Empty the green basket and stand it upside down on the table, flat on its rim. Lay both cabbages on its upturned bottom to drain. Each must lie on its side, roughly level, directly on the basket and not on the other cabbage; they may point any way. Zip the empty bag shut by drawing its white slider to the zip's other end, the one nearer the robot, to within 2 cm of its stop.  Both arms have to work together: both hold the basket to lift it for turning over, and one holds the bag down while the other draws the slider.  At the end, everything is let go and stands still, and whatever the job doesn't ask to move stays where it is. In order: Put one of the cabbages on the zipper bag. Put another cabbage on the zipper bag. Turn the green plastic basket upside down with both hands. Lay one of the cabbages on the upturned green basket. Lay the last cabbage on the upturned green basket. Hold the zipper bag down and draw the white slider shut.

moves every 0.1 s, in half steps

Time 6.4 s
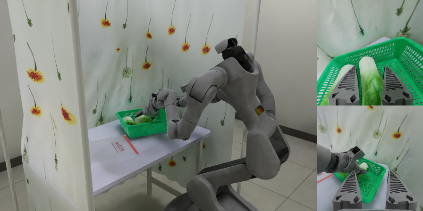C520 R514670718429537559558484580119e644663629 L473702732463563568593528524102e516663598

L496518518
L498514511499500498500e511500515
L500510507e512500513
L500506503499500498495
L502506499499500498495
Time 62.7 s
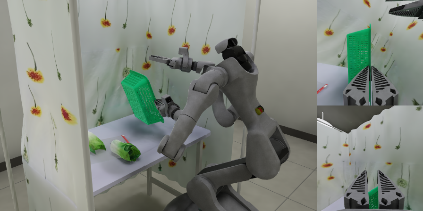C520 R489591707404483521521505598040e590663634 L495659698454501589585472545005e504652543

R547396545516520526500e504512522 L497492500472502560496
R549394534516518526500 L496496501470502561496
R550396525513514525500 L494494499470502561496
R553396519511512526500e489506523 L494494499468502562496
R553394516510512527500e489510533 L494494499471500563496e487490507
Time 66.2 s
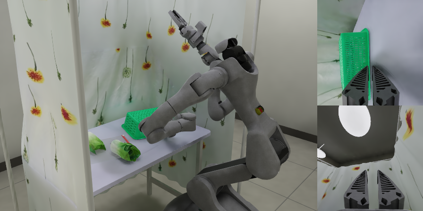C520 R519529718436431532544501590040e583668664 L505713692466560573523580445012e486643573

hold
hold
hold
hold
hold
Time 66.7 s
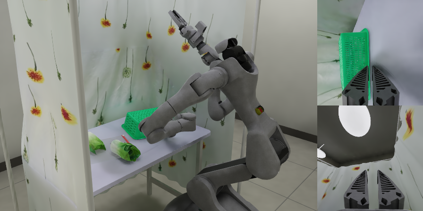C520 R519529718436431532544501590040e583668664 L505713692467560573523580445012e487643573

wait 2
L503488493500496500500
L506476488500494500500
L509454481521480492509
L508436477544468486509e584584398
L506464439546466475521
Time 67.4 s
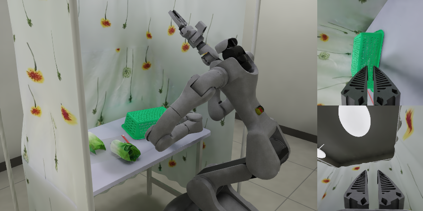C520 R519529718436431532544501590040e583668665 L503699690457544579534589469023e494650564

L498478422542470470517
L468490415538474468524
L448500414533480467517
L435500413527484469525
L430498417523486471518
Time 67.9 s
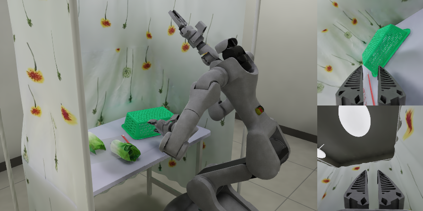C520 R519529718436431532544501590040e583668665 L487689673449528581558581509061e506640529

L425494423516488471517
L422496426511488470509
L431496434505482469510
L438500444499478468507
L450498455494476465509
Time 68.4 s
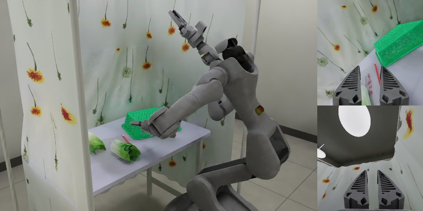C520 R519529718436431532544501590040e583668665 L466683658444534575574562528079e500611522

L466512456490474458507
L476532446487470448509e529490472
L478532445487470448507e531518468
L471518447489470451509
L457494457493470456507
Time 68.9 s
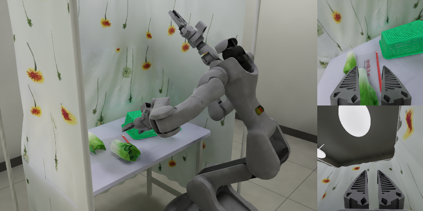C520 R519529718436431532544501590040e583668665 L459688646448564557585529544092e503606518

L447488454494466457509e489510508
L443486452495466459507e482506513
L446478465497468465500
L452484463496470471500
L457482472497478482500e483492514
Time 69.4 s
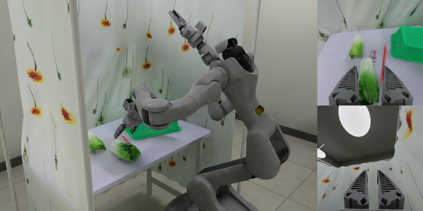C520 R519529718436431532544501590040e583668665 L450688635460582540575504565099e499601521

L470490479498486487500e489520508
L487490499500494493500
L490488503
L495490504
L500494503
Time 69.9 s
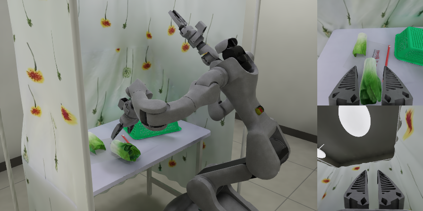C520 R519529718436431532544501590040e583668665 L447688633462585538573502569099e498602522

L501496502
hold
hold
hold
hold
L498508501
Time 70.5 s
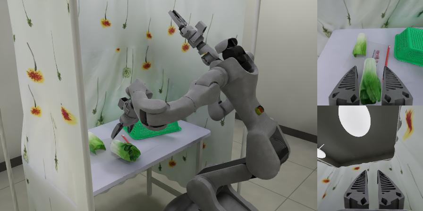C520 R519529718436431532544501590040e583668665 L448687634462585538572502569099e497603523

L498516504498502497500
L490530507494502495500
L475528513491502494500e462540537
L469524522494502495500e460548544
L475526530495502494500
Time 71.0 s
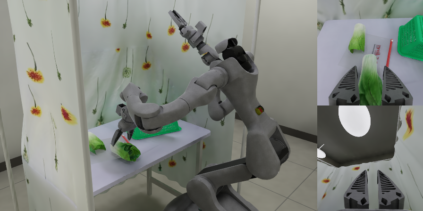C520 R519529718436431532544501590040e583668665 L447699634470590531573501568099e491609529

L478530521495500496500
L481526518496500498500e478504528
L487524512e484488519
L474506511
L480504507
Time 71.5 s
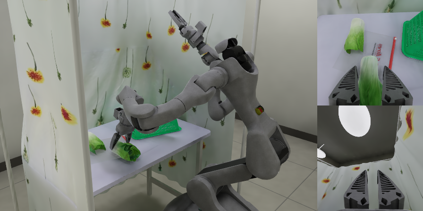C520 R519529718436431532544501590040e583668665 L445706637472592529574501568099e486612536

L492510503
L496506501500502500495
L497504500499500498495e495488504
L496502498498500501492e495488504
L490490503501500502492
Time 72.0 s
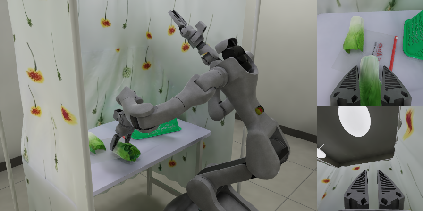C520 R519529718436431532544501590040e583668665 L444707638473592528574501567090e486611536

L495494504501500502492
L494498499500500500492
L499502498500500500492
L500500500500500500492
L500500500500500500492
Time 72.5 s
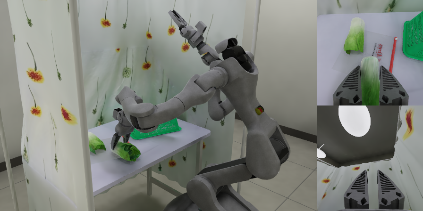C520 R519529718436431532544501590040e583668665 L444707638472592529574501568073e486611536

L500502500500500500492
L500500500500500500492
L500500500500500500492
L500500500500500500492
L500500500500500500492
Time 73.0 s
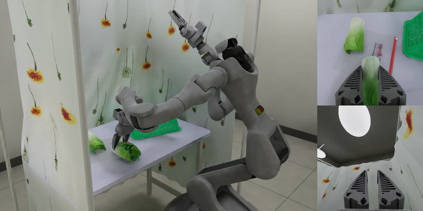C520 R519529718436431532544501590040e583668665 L444707638472592529574501567060e486611536

L500500500500500500492
L500500500500500500495
L500500500500500500495
L500500500500500500506
hold
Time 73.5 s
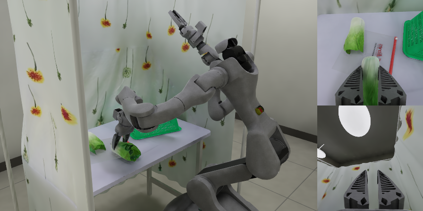C520 R519529718436431532544501590040e583668665 L444707638472592529574501567060e486611536

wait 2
L500496500
L500494500
L500492500
L503492500
L503494500
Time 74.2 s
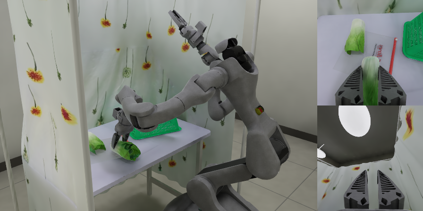C520 R519529718436431532544501590040e583668665 L443705638472592529574501568060e485610536

Le497486500
Le497488500
L497492502
L500496503
hold
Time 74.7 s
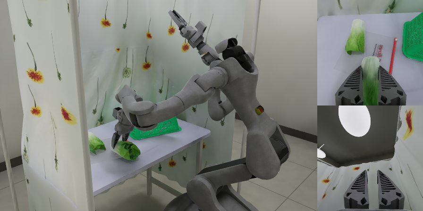C520 R519529718436431532544501590040e583668665 L443705637472592529574502568060e485609536

hold
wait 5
L505492511
L510482520501502502500
L517458547504506505500
L525444566505506504500
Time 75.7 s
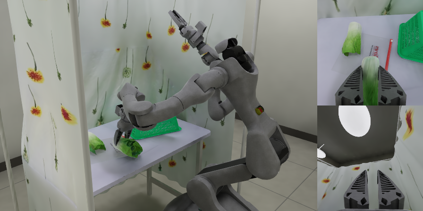C520 R519529718436431532544501590040e583668665 L448702643473592529575501566060e483608539

L534426589508508504500e461428545
L519396605510508510500
L509370619513508515500
L512364627514508517500e469380574
L518370628513510515500e478388582
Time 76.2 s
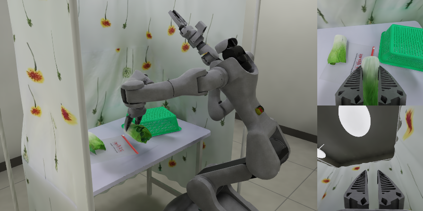C520 R519529718436431532544501590040e583668665 L460687665473590535580500560060e475589555

L522376630515512514500
L532412627510512510500
L546448622505510506500e498440610
L553468632504512505500
L558484638504514502500
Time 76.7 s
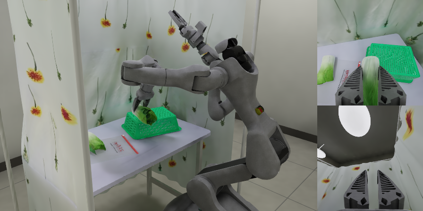C520 R519529718436431532544501590040e583668665 L470672695472586542585501553060e474574581

L564502637501514502500
L567508634500514500500e542468637
L570510635500514500500e558462636
L559494640502514503500
L559502627497512500500
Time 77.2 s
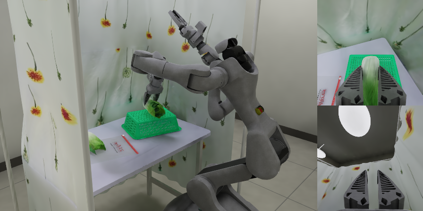C520 R519529718436431532544501590040e583668665 L485674728477586545590501543060e486570613

L558516611489512495500e602496629
L550526583485510493500e609502614
L533522563486508498500
L522522534489504498500
L517526513493504497500
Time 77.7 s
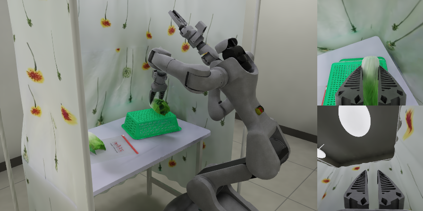C520 R519529718436431532544501590040e583668665 L494680744484591537592501538060e506573635

L507520503
L496514498
L495508496
L495504496
L494502499
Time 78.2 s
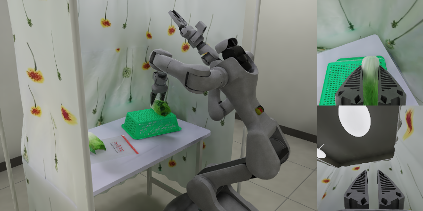C520 R519529718436431532544501590040e583668665 L495682745485592537593500537060e508574636

L494502499
L494502499
L496502498
hold
hold
hold
